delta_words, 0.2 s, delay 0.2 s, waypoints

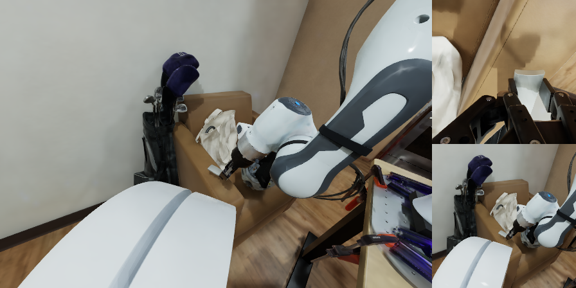R 74 409 377, -31 92 25, -56 3 -83, 31. Camera 472, 6 59 81, 100 -10 0

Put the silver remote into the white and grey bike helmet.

R right 70 up 20 away 60 tipnear 2 ccw 17 tipright 13 close 31
